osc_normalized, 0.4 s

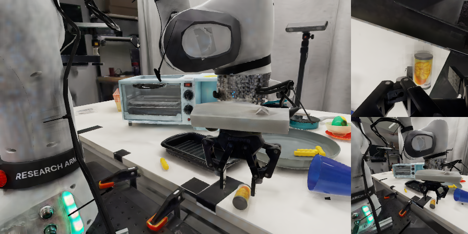R 269 -205 37, -1 0 -100, -35 94 0, 54. Camera -76 -405 286, 66 70 -26, 72 -69 -4

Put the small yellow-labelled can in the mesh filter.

[0.000, 0.000, -0.023, 0.001, -0.001, -0.006, -0.24]
